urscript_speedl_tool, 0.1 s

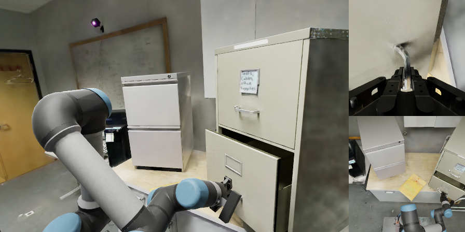R 167 466 617, 52 54 66, -52 82 -25, 11. Camera 690, -2 23 97, 100 8 0

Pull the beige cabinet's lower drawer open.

speedl(in_tool([-0.017, 0.033, -0.044, 0.00, 0.00, 0.00]), a=5)
rq_move(255)
